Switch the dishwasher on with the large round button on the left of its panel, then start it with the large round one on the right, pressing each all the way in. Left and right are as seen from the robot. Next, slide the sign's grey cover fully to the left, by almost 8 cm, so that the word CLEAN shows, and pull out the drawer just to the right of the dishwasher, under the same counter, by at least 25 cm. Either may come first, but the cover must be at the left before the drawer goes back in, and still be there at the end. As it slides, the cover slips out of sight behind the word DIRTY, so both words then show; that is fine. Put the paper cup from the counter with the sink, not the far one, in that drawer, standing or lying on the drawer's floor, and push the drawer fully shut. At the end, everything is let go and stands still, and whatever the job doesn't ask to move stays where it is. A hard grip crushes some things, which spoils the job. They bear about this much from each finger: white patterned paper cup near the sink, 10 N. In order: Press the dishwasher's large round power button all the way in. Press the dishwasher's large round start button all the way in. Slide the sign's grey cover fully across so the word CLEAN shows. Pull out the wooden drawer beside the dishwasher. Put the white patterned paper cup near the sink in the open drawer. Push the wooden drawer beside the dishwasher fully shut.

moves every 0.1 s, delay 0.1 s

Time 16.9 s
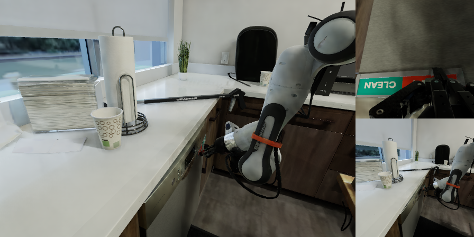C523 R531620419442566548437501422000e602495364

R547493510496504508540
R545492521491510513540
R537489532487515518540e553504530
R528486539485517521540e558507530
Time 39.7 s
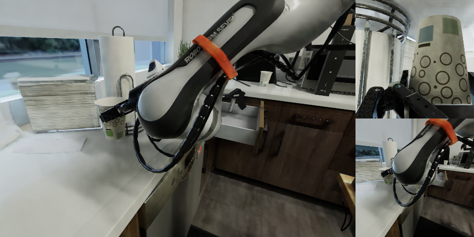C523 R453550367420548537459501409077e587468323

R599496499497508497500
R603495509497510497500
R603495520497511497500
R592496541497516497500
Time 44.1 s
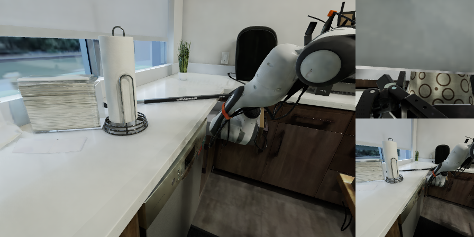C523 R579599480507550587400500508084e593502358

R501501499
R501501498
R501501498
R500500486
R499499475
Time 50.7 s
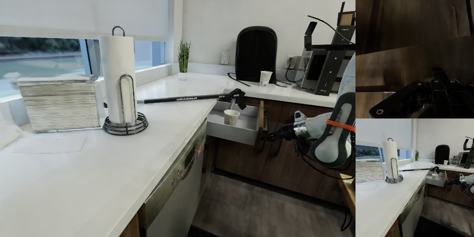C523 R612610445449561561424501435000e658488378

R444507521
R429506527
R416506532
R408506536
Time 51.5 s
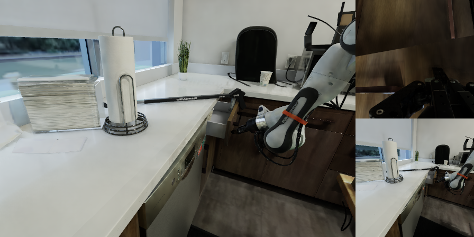C523 R575611461449561561423501436000e641494380

R421507530
R432507526
R450508519
R464509513
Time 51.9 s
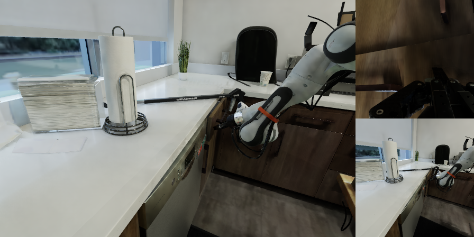C523 R554610470449561561424500435000e630499379

R475509508
R482509505
R484508504
R484508503497500498500
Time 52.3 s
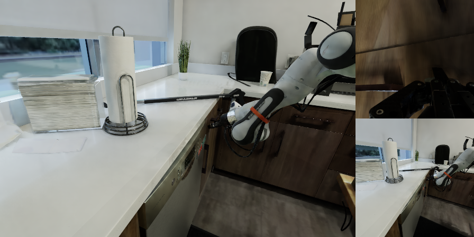C523 R548610473448560561424500435000e626503378

R483507502497500498500
R482506501
R482506500
R481505501
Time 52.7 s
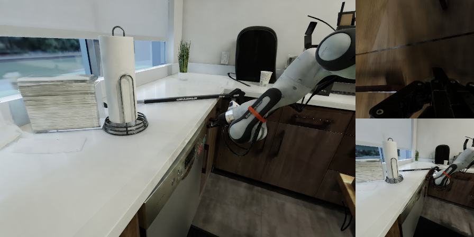C523 R546610475449560561423500436000e625504378

R478504501
R476503502
R475503501
R475502500
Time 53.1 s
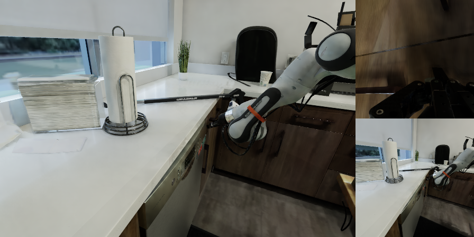C523 R547611475450561561423500436000e625504378

R475502500
R475502500
R475502500
R475502500
R475501499
R475501499
R487496494
R500491488
R517484481500498500540
R535478473499498500540
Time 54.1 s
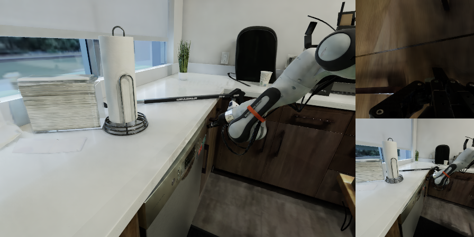C523 R547610476450561561423500436001e625503378

R544479467497498499540
R547481464496498498540
R536486465495498498540
R524490466495498498540
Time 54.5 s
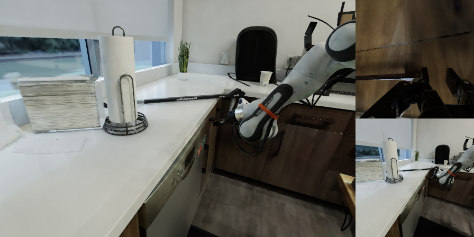C523 R558604474449558563423502436032e632497379

R511494470494499499540
R504497474495499499539
R500499478495499499530
R500500481496499499522
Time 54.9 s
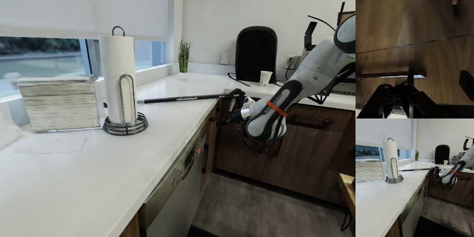C523 R562602470449559562424502436067e635492379

R501500483496499499513
R501500484496500499500
R501500486496500499500
R501500490497500499500
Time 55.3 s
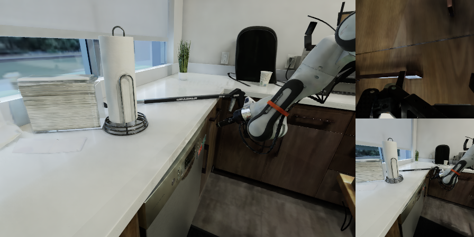C523 R562602468449560561424501435085e635491378

R501501494
R501502498
R501503500
R500503502
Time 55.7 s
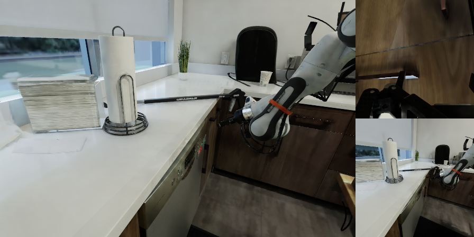C523 R563602465449561560424500435085e635488377

R500503502
R499502503
R499501503
R499500503
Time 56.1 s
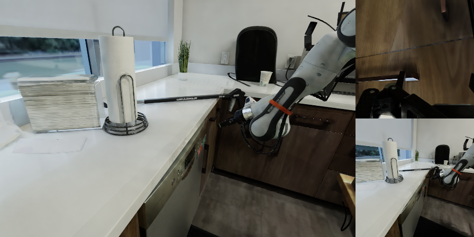C523 R563602465449562560424500435085e635488377

R499500503
R499500503
R499500503
R499500502
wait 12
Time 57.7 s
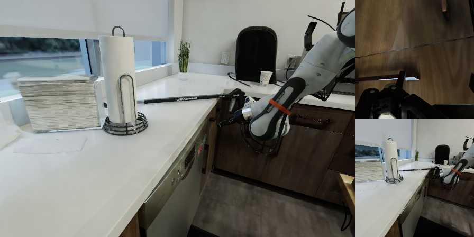C523 R563602465449562560424500435085e635488377

hold
hold
hold
hold
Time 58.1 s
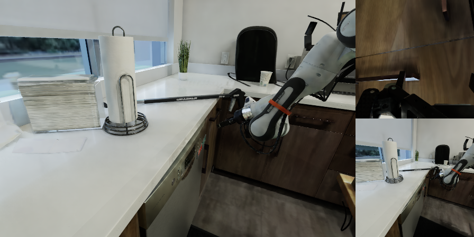C523 R563602466449562560424500435085e635489377

done
